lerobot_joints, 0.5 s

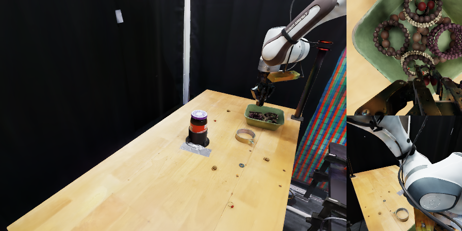R joints -20 24 -5 -119 5 143 4, 527 -254 87, -1 0 -100, 56 83 -1, 18. Camera 357 658 484, 55 -67 -50, -78 -63 -1
{"j1.pos": -20.3, "j2.pos": 23.8, "j3.pos": -5.1, "j4.pos": -119.1, "j5.pos": 5.1, "j6.pos": 143.0, "j7.pos": 3.7, "grip.pos": 21}

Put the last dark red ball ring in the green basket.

{"j1.pos": -21.1, "j2.pos": 29.1, "j3.pos": -4.8, "j4.pos": -115.3, "j5.pos": 6.4, "j6.pos": 144.8, "j7.pos": 2.7, "grip.pos": 0}
